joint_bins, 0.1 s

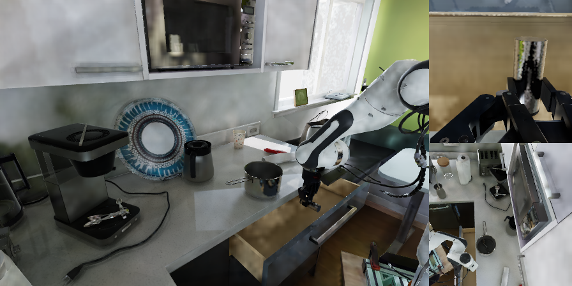R joints -36 5 -14 -140 4 144 -26, 305 -366 -32, -1 2 -100, 47 88 1, 33. Camera 323 539 561, 40 -84 -36, -90 -43 0

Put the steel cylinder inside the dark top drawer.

128 134 129 128 132 133 125 0
